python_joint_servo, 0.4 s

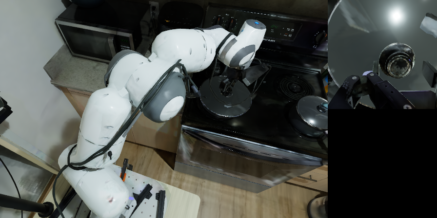R joints -24 30 -8 -87 5 117 -91, 599 -352 178, -1 0 -100, -85 52 0, 68. Camera -63 -241 892, 52 17 -83, 32 -95 0
arm.servo_j([-0.421, 0.528, -0.137, -1.521, 0.087, 2.043, -1.581])
arm.gripper.move(0.068)

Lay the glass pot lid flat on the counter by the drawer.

arm.servo_j([-0.425, 0.541, -0.133, -1.532, 0.088, 2.070, -1.584])
arm.gripper.move(0.069)
